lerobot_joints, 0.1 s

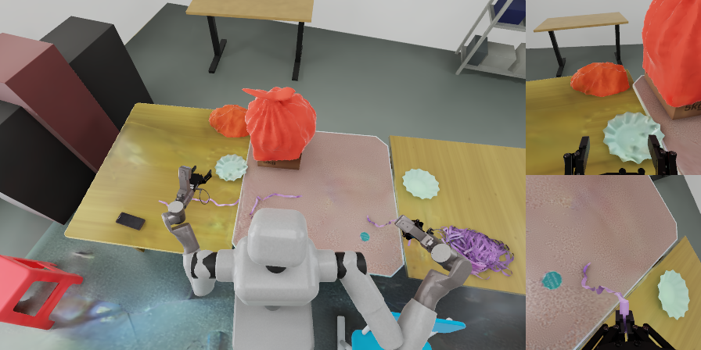R joints -66 30 92 -119 16 2 75, 204 -541 253, 71 7 -70, 58 -62 53, 2. L joints 5 12 -31 -127 0 47 -48, 471 338 255, 93 -26 -25, -28 -96 -4, 70. Camera -189 19 1307, 51 3 -86, 1 -100 -2
{"right_j1.pos": -65.6, "right_j2.pos": 30.0, "right_j3.pos": 91.9, "right_j4.pos": -119.0, "right_j5.pos": 16.2, "right_j6.pos": 2.0, "right_j7.pos": 74.7, "right_grip.pos": 3, "left_j1.pos": 4.6, "left_j2.pos": 12.4, "left_j3.pos": -31.3, "left_j4.pos": -126.9, "left_j5.pos": 0.0, "left_j6.pos": 47.1, "left_j7.pos": -47.7, "left_grip.pos": 100}

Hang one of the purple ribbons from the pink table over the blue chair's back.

{"right_j1.pos": -71.3, "right_j2.pos": 23.7, "right_j3.pos": 97.7, "right_j4.pos": -122.0, "right_j5.pos": 21.3, "right_j6.pos": 2.6, "right_j7.pos": 71.8, "right_grip.pos": 0, "left_j1.pos": 4.6, "left_j2.pos": 12.4, "left_j3.pos": -31.3, "left_j4.pos": -126.9, "left_j5.pos": 0.0, "left_j6.pos": 47.1, "left_j7.pos": -47.7, "left_grip.pos": 100}
